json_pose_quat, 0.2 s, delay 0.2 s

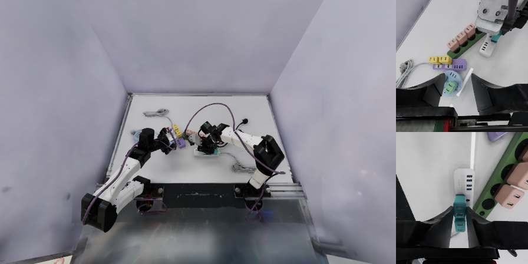R 225 -47 74, 0 39 -92, 100 -1 -1, 27. L 248 153 156, 56 -68 -47, -82 -51 -24, 64. Camera -167 11 944, 52 -1 -86, -1 -100 0
{"right": {"position": [0.225, -0.047, 0.074], "rotation": [0.143, -0.696, -0.690, -0.139], "gripper": 0.027}, "left": {"position": [0.248, 0.153, 0.156], "rotation": [0.152, 0.717, -0.470, 0.491], "gripper": 0.064}}

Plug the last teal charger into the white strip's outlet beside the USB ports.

{"right": {"position": [0.225, -0.048, 0.089], "rotation": [0.143, -0.696, -0.690, -0.140], "gripper": 0.053}, "left": {"position": [0.269, 0.199, 0.156], "rotation": [0.110, 0.756, -0.406, 0.501]}}
